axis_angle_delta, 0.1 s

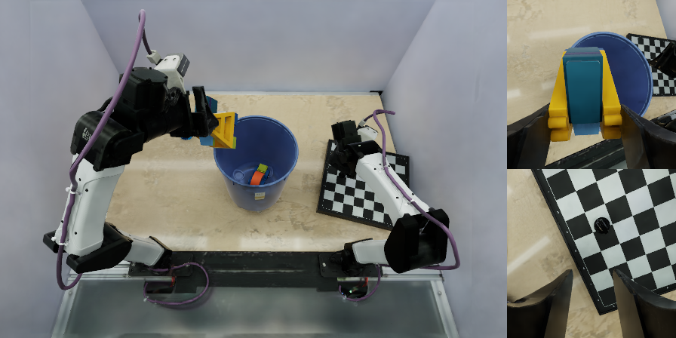R 298 -289 138, 47 -33 -82, -60 -80 -2, 44. L 251 133 441, 74 -41 -53, -27 -91 31, 65. Camera -157 16 958, 48 -1 -88, 0 -100 1

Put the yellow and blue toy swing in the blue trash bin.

right position: -0.6 -0.7 -0.3; rotation: -0.31 0.60 -0.74 3.3; gripper: 4.4
left position: 1.9 -9.1 -0.1; rotation: 0.11 -0.36 -0.93 20.5; gripper: 2.3
